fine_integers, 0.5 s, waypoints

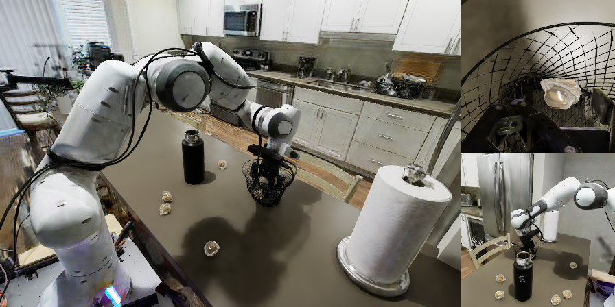R 571 -88 35, -40 0 -92, 0 100 1, 67. Camera -15 -498 594, 62 62 -48, 72 -70 4
57130,-8773,3489,88,-27317,-87,6721

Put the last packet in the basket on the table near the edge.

57027,-8858,1982,74,-27535,10,6716
